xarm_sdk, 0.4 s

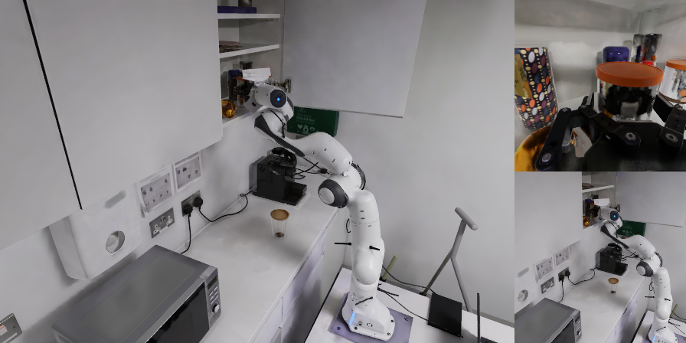R 709 -181 761, 83 -56 -7, -56 -83 0, 88. Camera -147 1131 1071, 46 -77 -43, -86 -51 0
arm.set_servo_cartesian([709.4, -180.6, 760.5, 176.4, -86.1, -30.4])
arm.set_gripper_position(850)

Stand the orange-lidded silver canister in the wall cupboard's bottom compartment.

arm.set_servo_cartesian([696.8, -171.2, 761.3, 179.3, -85.7, -33.0])
